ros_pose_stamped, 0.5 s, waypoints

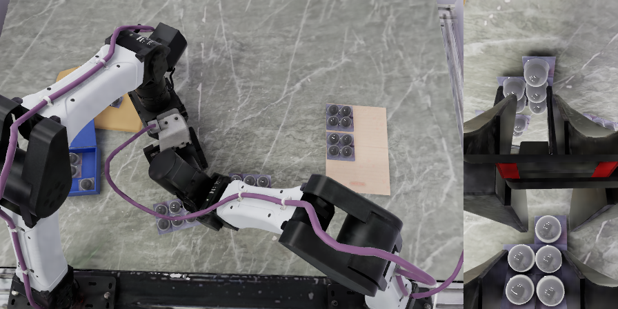R 292 115 32, 75 41 -51, 48 -88 0, 50. L 329 122 59, 0 0 -100, 49 -87 0, 33. Camera 15 -10 833, 33 0 -94, 3 -100 1
right_pose: {position: {x: 0.2917, y: 0.1149, z: 0.0320}, orientation: {x: -0.843, y: -0.217, z: -0.478, w: 0.122}}
right_gripper: {position: 0.0499}
left_pose: {position: {x: 0.3287, y: 0.1224, z: 0.0585}, orientation: {x: 0.967, y: 0.254, z: -0.003, w: 0.002}}
left_gripper: {position: 0.0334}

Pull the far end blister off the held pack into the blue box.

right_pose: {position: {x: 0.2918, y: 0.1150, z: 0.0321}, orientation: {x: -0.843, y: -0.217, z: -0.478, w: 0.122}}
right_gripper: {position: 0.0446}
left_pose: {position: {x: 0.3291, y: 0.1219, z: 0.0394}, orientation: {x: 0.967, y: 0.253, z: -0.007, w: 0.000}}
left_gripper: {position: 0.0327}
